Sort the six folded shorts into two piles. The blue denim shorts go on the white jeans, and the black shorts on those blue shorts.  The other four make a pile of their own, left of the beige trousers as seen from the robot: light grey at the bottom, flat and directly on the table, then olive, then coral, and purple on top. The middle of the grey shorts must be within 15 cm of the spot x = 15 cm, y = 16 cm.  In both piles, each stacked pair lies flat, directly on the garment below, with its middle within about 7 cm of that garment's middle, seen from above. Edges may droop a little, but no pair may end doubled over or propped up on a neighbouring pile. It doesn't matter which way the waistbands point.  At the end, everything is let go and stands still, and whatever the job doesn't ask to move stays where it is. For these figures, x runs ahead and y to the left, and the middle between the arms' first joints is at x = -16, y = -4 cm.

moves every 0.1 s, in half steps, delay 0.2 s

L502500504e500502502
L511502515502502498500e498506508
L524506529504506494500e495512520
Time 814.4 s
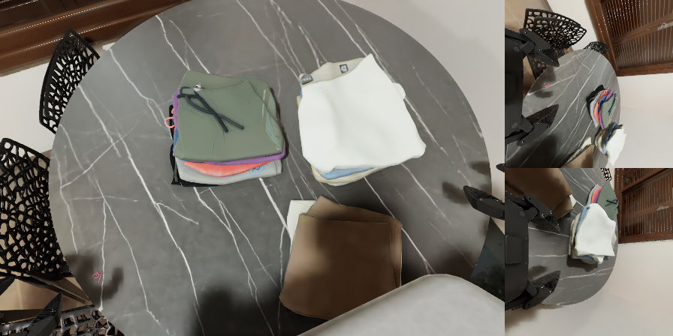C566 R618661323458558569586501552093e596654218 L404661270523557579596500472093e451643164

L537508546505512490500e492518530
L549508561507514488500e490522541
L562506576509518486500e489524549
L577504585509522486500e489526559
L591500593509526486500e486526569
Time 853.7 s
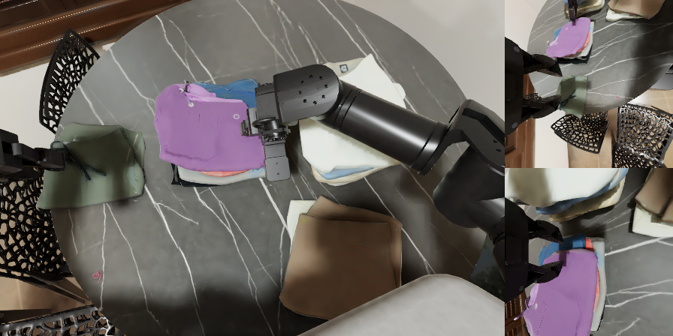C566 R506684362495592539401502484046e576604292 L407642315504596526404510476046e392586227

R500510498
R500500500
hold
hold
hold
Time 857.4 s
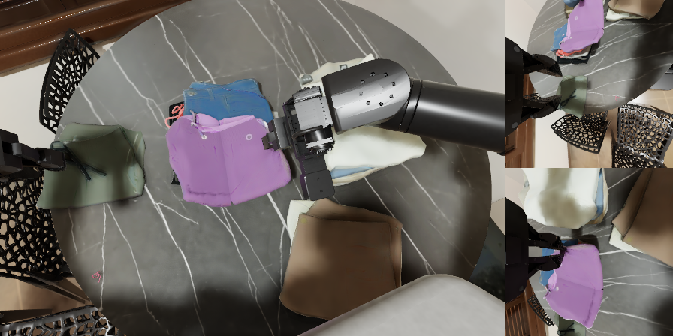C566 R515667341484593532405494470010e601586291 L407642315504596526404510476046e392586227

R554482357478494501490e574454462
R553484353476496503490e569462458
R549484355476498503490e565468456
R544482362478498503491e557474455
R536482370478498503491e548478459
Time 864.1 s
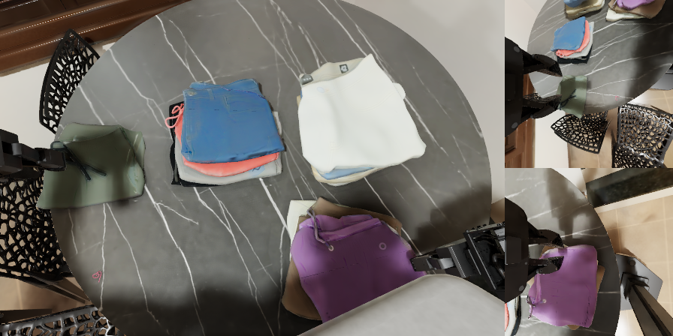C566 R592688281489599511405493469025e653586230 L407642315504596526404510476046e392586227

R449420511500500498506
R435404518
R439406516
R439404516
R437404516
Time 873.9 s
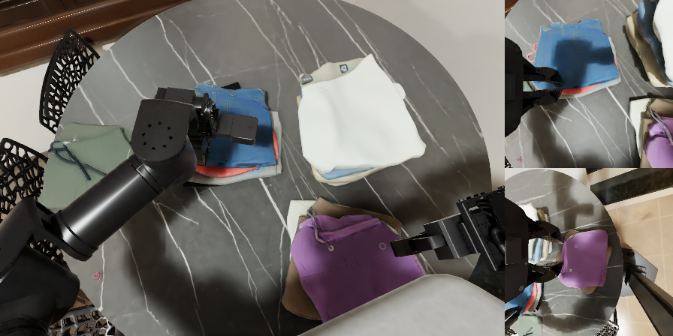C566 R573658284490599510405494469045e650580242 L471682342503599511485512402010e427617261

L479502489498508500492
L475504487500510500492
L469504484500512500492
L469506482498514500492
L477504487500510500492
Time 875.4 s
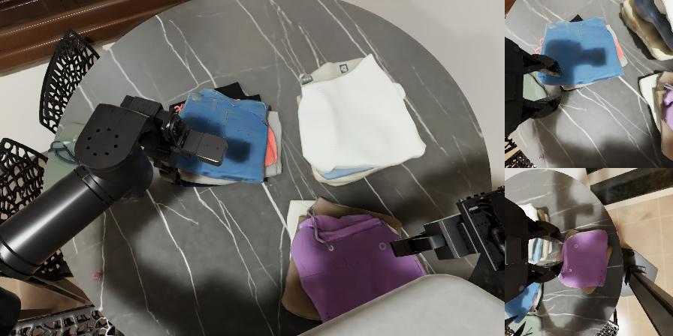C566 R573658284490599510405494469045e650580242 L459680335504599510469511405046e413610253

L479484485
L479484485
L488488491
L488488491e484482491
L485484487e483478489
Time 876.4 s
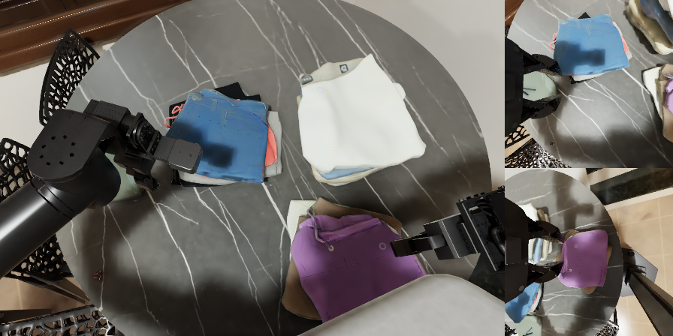C566 R573658284490599510405494469045e650580242 L448674328504599510470511405046e404605245

L479482485
L488488491
L488488491
L485486487
L477482485
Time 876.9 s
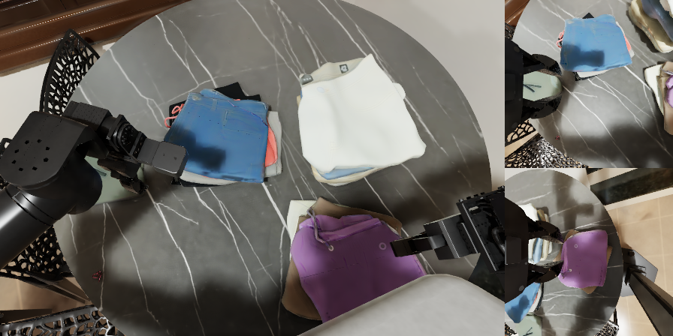C566 R573658284490599510405494469045e650580242 L444670325504599510470511405046e401602241

L479482485
L481482485
L479482485
L479482485
L479484485
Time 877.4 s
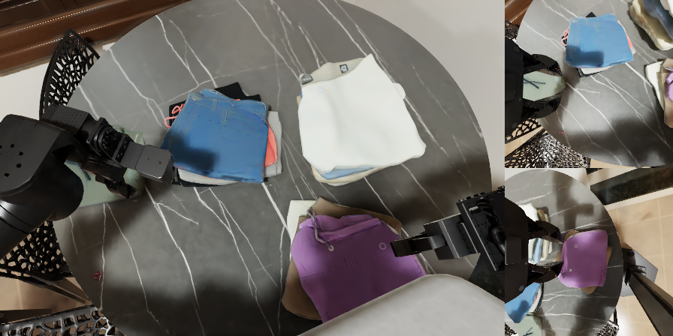C566 R573658284490599510405494469045e650580242 L438667321504599510470511405046e398599237

L488488491
L486488491e491482487
L485486487e489478483
L477482487
L479482487
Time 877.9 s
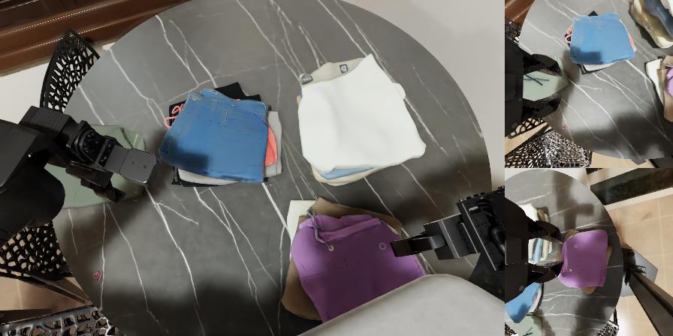C566 R573658284490599510405494469045e650580242 L434665318504599510470511405046e395596232

L481482487
L479480489
L481480489
L481480489
L488484493
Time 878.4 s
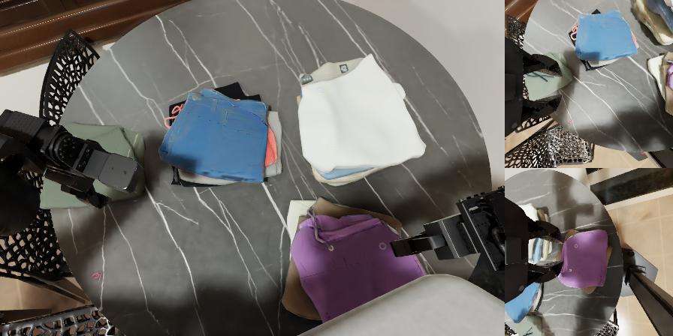C566 R573658284490599510405494469045e650580242 L429662315504599510470510405046e393593228

L488486495
L488486493
L486484491
L488484493
L490486493
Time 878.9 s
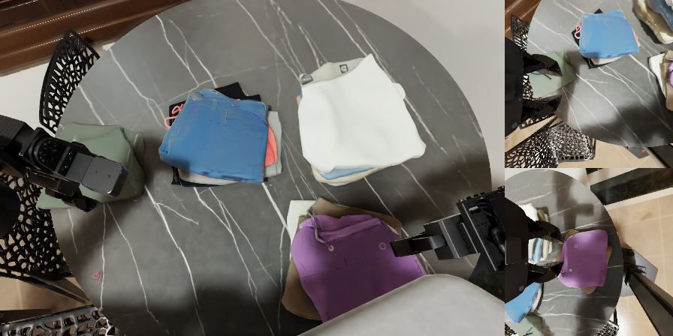C566 R573658284490599510405494469045e650580242 L424659312504599510470510405046e391591223

L490486495
L492488496
L492488496
L492490496
L494490498
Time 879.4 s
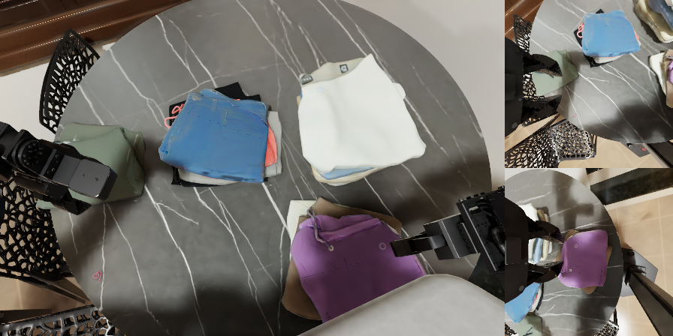C566 R573658284490599510405494469045e650580242 L421657310504599510470510405046e391589221

L496490498
L496490500
L496490500
L498490498
L496490498
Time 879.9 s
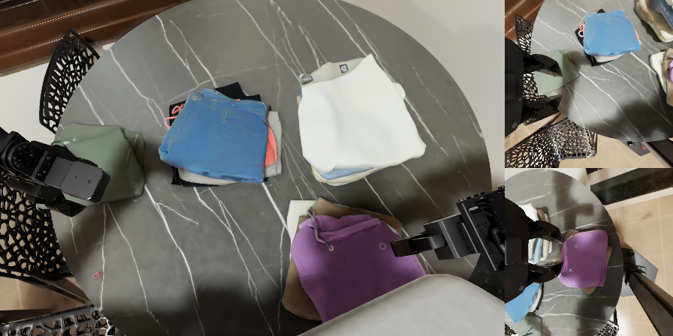C566 R573658284490599510405494469045e650580242 L420656309504599510470510405046e390588219

L496490498
L496490498
L496492498
L496492498
L496490498
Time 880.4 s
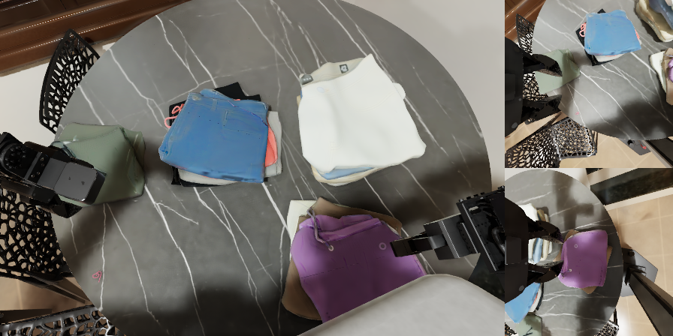C566 R573658284490599510405494469045e650580242 L418655308504599510470511405046e390587218

L496490498
L498492500
L500494502
L502494502
L502494502
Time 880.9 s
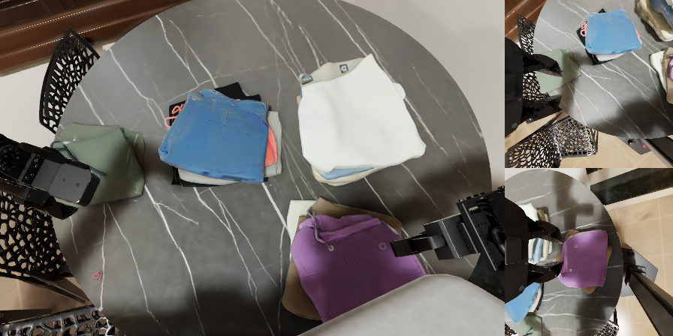C566 R573658284490599510405494469045e650580242 L417654307504599510470511405046e390587217

L504494502
hold
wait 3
R496500508e498498506
R487496525502504500500e493490524
R473494551506510498500e483480547
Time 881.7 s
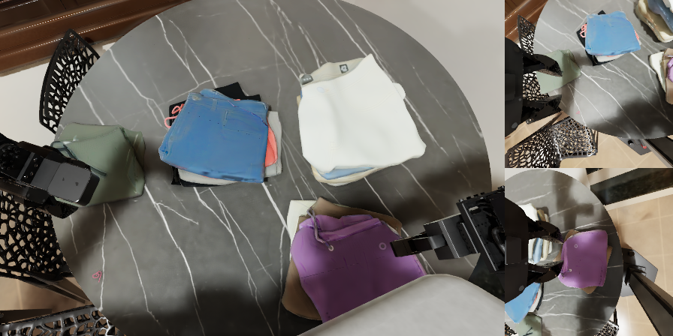C566 R573658284490599511405494469045e649579243 L417654307504599510470511405046e390586217

R458490572508514498500e470472568
R443486589510516497500e455466588
R428484602512518497500e440462599
R414482603514518499500e424460602
R402480602514520499500e412460597
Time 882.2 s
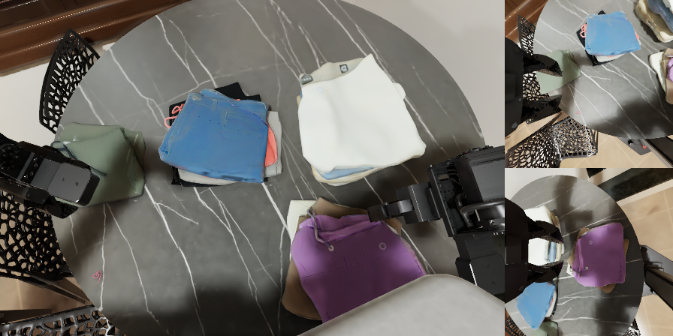C566 R565656298493598517402496479045e644574255 L417654307504599510470511405047e390586217

R392478596516520501500e400462592
R389478586518518501500e395468580
R390480570518516503500e396472566
R397482556516514503500e403478552
R411484541512510503500e416484539
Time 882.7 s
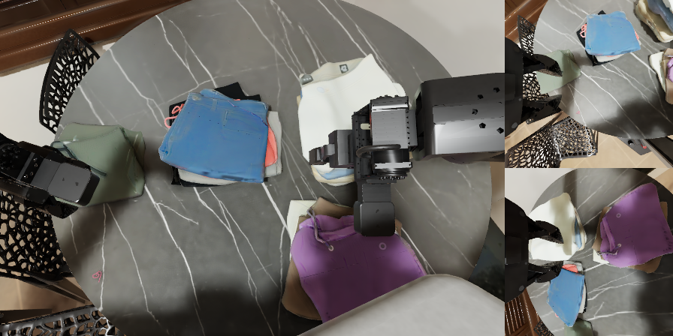C566 R540650324497595532400498498045e622565279 L417654307504599510470511405047e390586217

R430488526510508505500e436490526
R457494514506504502500e461494514
R484500503e484498505
hold
hold
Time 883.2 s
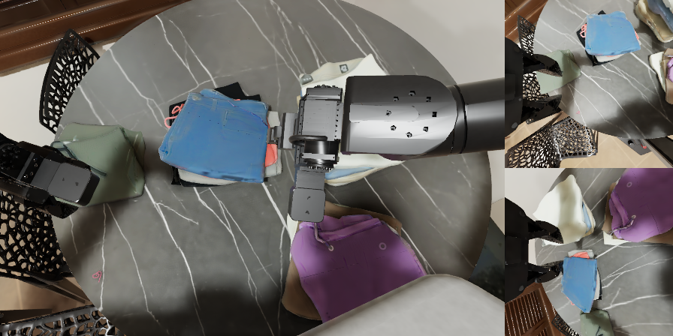C566 R520647333498591542400495506045e603561288 L417654307504599510470511405047e390586217

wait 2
R491524510500504502500e485510509
R472584532500510502500e446538525
R455652551502514498500e402572538
R447688551506514496500e380596537
R450672537510508497500e387596521
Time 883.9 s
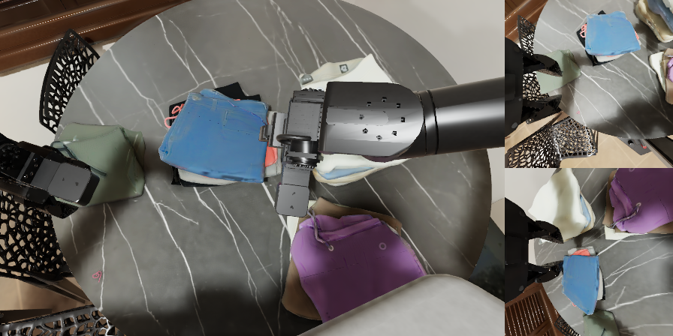C566 R516656339498590543401493511045e596565291 L417654307504599510470511405047e390586217

R465616518508502498500e423568508
R486550505e468530500
R498510504
R500500502
hold
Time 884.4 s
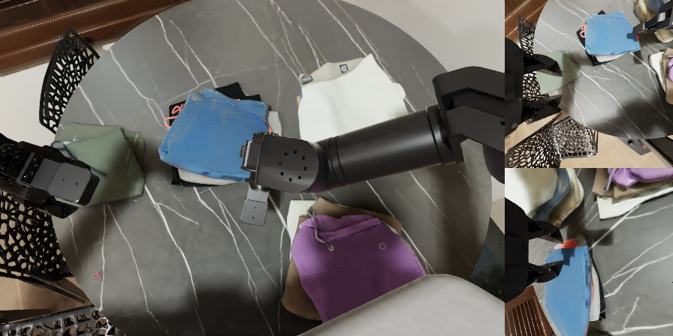C566 R507685346501588548401493516045e577581295 L417654307504599510470511405047e390586217

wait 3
R500504498
R502508498
R504510498
R504510498
R502508500e510524499
R502510502e510528499
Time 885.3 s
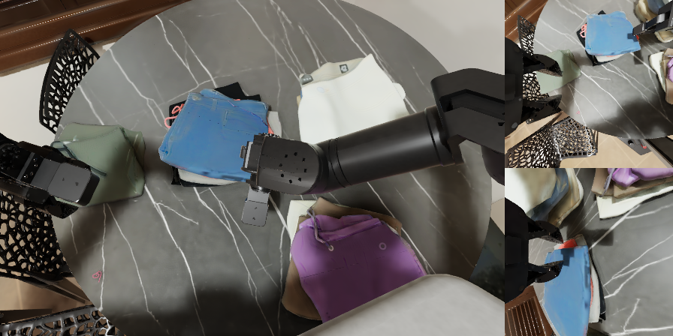C566 R507686346501587549401493515045e577582295 L417654307504599510470511405047e390586217

R502512500
R502510500
R502508502
R502508502
R500508500e506524498
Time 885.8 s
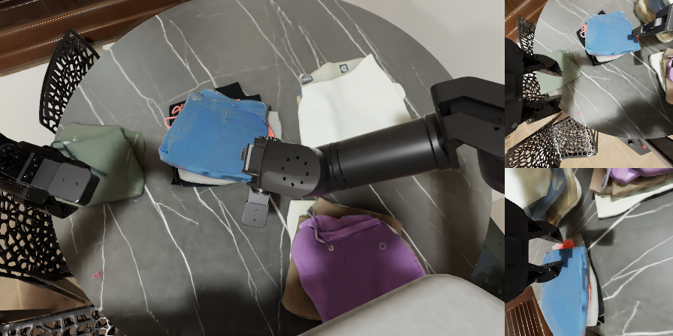C566 R507688346501587549401493515045e578586295 L417654307504599510470511405047e390586217

R500510500e508526496
R502512498
R504510500
R504510502
R500500500
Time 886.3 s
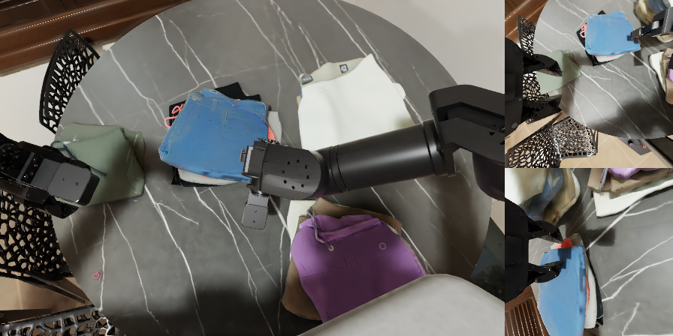C566 R507690346501587549401492515045e579589295 L417654307504599510470511405047e390586217

R500500500
hold
R500498500
R502498498
hold
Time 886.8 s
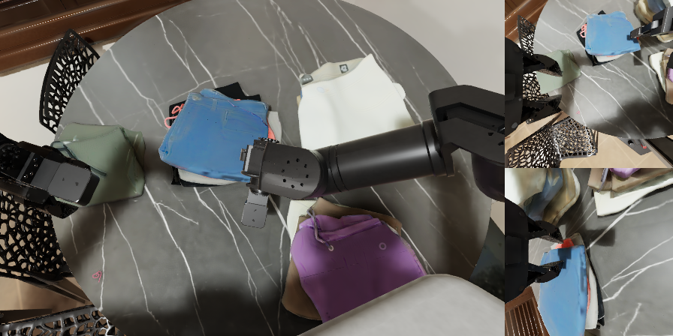C566 R507690346501587549402492516045e579590295 L417654307504599510470511405047e390586217

hold
R502496500500500500460
R502494500500500500460
R502496500500500500463
R498498504502500502482
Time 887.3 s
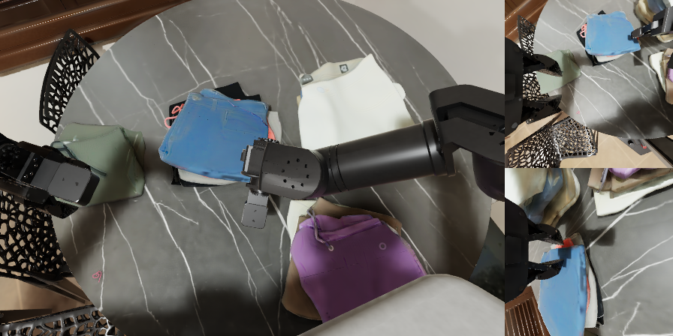C566 R507690346501587549402493516027e579589295 L417654307504599510470511405047e390586217

R492496504502498502491
R492496504502498502491
R492496504502498502491
R492496504
R492496504
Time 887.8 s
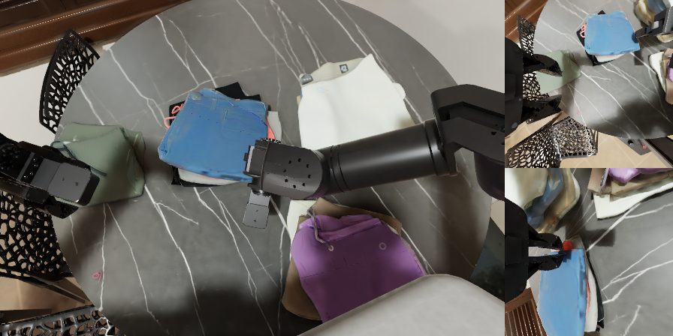C566 R508690346502587549402493516009e579588295 L417654307504599510470511405047e390586217

R492496504
R500500500500500500491
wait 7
R504486508e502490502
R514450529500502494491e504462502
R529396554499502490491e508426502
R538344574501504488491e514396499
R541304581505506488491e519380491
R534290564504504492491e519378481
R526298542504500496491e520388473
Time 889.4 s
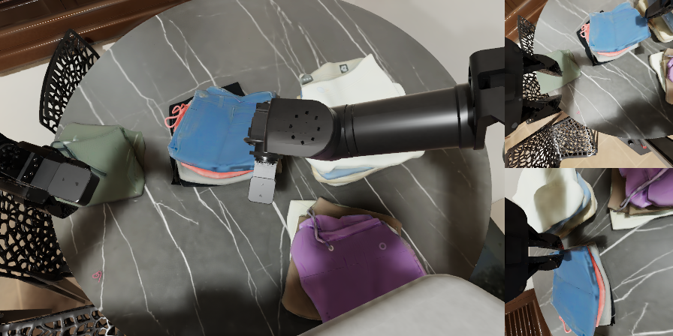C566 R513670353508589545401501516009e581575295 L417654307504599510470511405047e390586217

R519328525504498498491e516410473
R511384515e509444481
R505446510e503476490
R504482506
R502494504
